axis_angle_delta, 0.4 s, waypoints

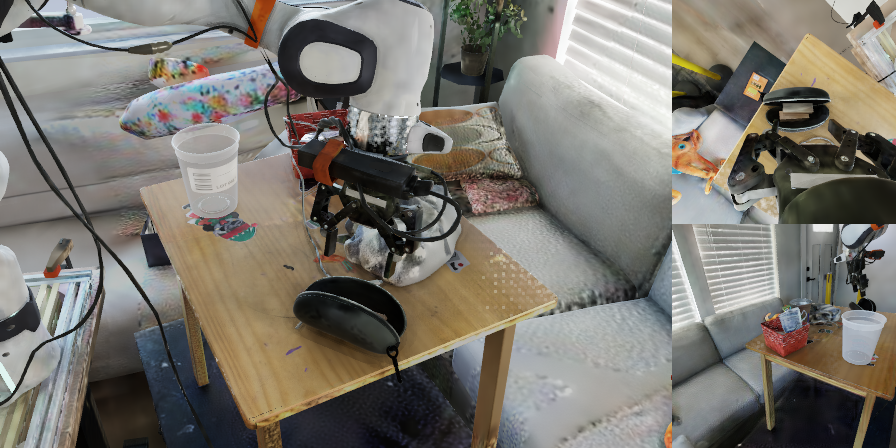R 556 -175 105, -17 -20 -96, -78 63 0, 88. Camera 417 -823 647, 13 80 -58, 99 -16 0

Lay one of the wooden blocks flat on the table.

position: -1.6 -1.7 -8.0; rotation: -0.06 -0.18 0.98 0.7; gripper: 8.8
